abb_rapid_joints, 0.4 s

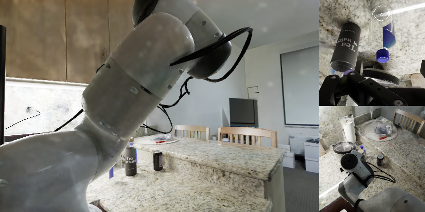R joints -60 44 107 -146 -68 149 25, 326 426 398, 22 50 -84, -94 33 -5, 88. Camera -89 -318 567, 71 70 3, 70 -71 -4
MoveAbsJ [-59.7,44.5,107.0,-145.7,-67.8,149.1,25.5], vmax, fine, tool0;
g_MoveTo 88.2;

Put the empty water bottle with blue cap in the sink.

MoveAbsJ [-56.7,45.5,103.4,-143.6,-67.4,151.1,25.6], vmax, fine, tool0;
g_MoveTo 88.0;
